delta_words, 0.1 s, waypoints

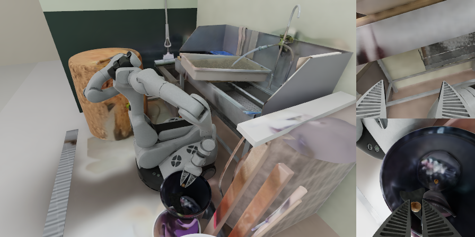R 35 962 691, -40 91 -16, 90 35 -26, 22. L -15 665 1397, 87 34 34, 25 28 -93, 119. Camera 1314, 0 56 83, 100 0 0

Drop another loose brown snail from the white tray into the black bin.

R right 0 tipleft 1 close 4
